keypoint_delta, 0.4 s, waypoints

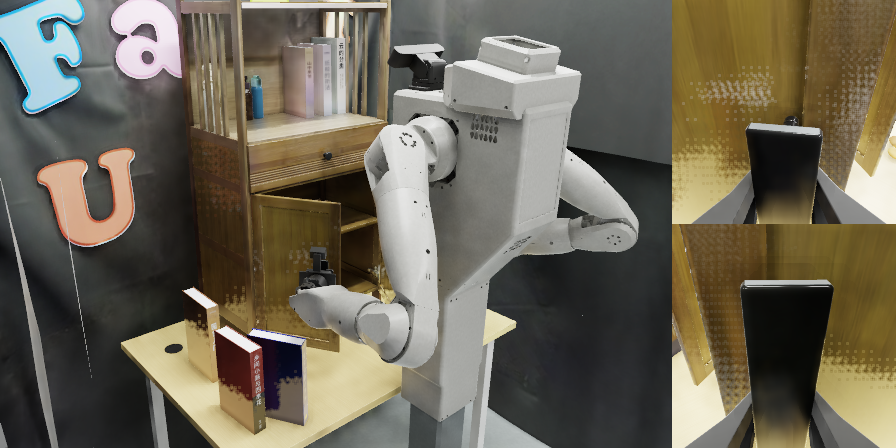R 232 751 1776, -99 13 -3, -3 0 100, 30. L -35 723 1558, 19 11 98, 98 1 -19, 30. Camera 1067, 0 34 94, 100 0 0

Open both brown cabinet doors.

R551501540505500496501500435 L454502458500501494560501488
